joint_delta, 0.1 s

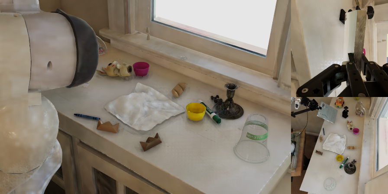R joints 66 -38 -18 -160 -86 123 -148, 397 221 145, 85 -13 -51, 48 -24 85, 15. Camera -409 -484 696, 77 33 -54, 40 -92 0

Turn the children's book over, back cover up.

R498483508496496493497485
